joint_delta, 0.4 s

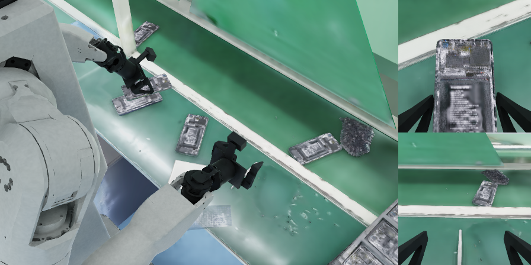R joints 30 -4 -3 126 -4 -25 0, 451 -250 149, 94 0 -34, 0 -100 1, 89. L joints 30 64 -66 -114 81 32 -31, 494 217 72, 51 -22 -83, -39 -92 1, 75. Camera -64 -564 997, 45 43 -78, 69 -72 0

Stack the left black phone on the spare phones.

R497501501501501496499499 L467521492480499459470479
